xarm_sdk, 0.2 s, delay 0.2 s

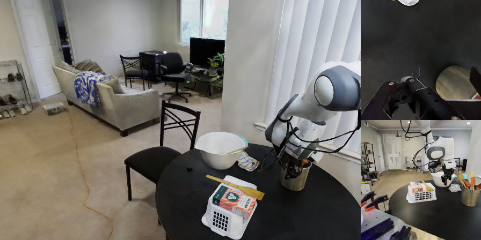R 639 -197 211, 34 -4 -94, 90 -27 34, 70. Camera -114 534 904, 87 -25 -41, -28 -96 -1
arm.set_servo_cartesian([639.4, -197.4, 210.7, 160.1, -3.2, 74.5])
arm.set_gripper_position(675)

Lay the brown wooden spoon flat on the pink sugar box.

arm.set_servo_cartesian([655.8, -252.0, 221.5, 157.1, 8.5, 86.8])
